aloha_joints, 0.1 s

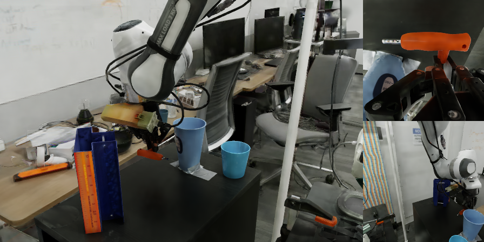R joints 3 34 -9 -113 -19 148 95, 612 -92 66, 2 -24 -97, 99 12 -1, 11. Camera 81 565 475, 51 -78 -36, -83 -55 0
[0.048, 0.594, -0.151, -1.978, -0.338, 2.584, 1.653, 0.13]

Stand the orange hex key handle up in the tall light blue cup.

[0.016, 0.475, -0.142, -1.954, -0.272, 2.388, 1.544, 0.00]
